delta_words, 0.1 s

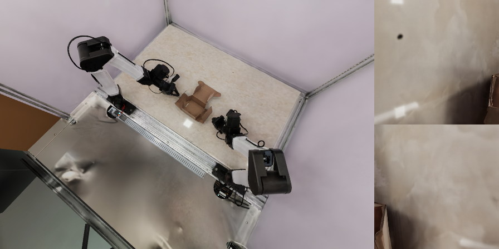R 163 791 278, -36 67 65, 52 72 -46, 0. L -63 795 450, 71 68 -17, 59 -71 -37, 0. Camera 819, 0 96 30, 100 0 0

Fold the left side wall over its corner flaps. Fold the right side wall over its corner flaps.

R left 8 down 6 away 7 tipaway 2 ccw 1 L right 10 down 4 near 7 tipaway 1 cw 2 tipright 3
